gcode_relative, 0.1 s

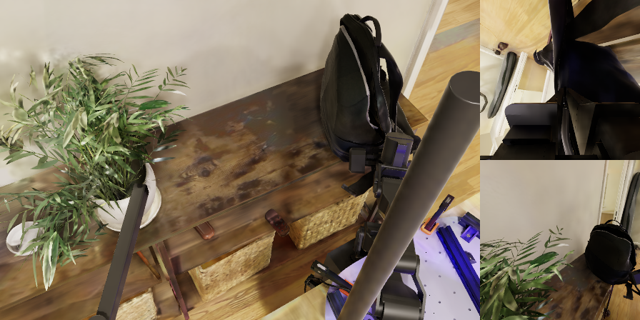R 187 -181 130, 58 -63 -51, 64 74 -19, 3. Camera -234 492 1060, 51 -28 -81, -49 -87 -1

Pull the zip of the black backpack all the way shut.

G91 G1 X0.9 Y-1.6 Z0.0 A-0.1 B-0.1 C-0.1 S0.0
